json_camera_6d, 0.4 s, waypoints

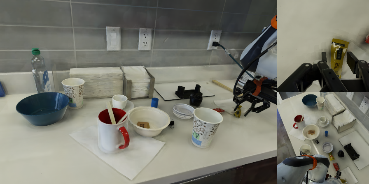R 452 84 767, -18 76 63, -80 -48 36, 42. Camera 407, 7 -90 -44
{"arm": {"position": [0.452, 0.084, 0.767], "rotation": [-0.573, 0.439, -0.692, -0.800, -0.483, 0.356], "gripper": 0.042}}

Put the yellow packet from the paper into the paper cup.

{"arm": {"position": [0.452, 0.095, 0.781], "rotation": [-0.568, 0.448, -0.690, -0.805, -0.477, 0.353], "gripper": 0.042}}
